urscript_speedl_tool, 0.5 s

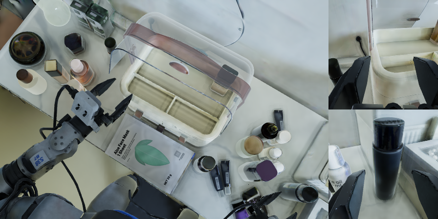R 279 763 -65, 82 15 55, 56 -1 -83, 53. L -98 684 188, 68 13 72, 73 -4 -68, 50. Camera 863, 0 98 21, 100 0 0

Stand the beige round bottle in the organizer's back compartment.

speedl(in_tool([0.000, 0.000, 0.000, 0.00, 0.00, 0.00]), a=5) # right
rq_move(86) # right
speedl(in_tool([-0.090, -0.137, -0.140, 0.12, -0.02, -0.01]), a=5) # left
rq_move(82) # left
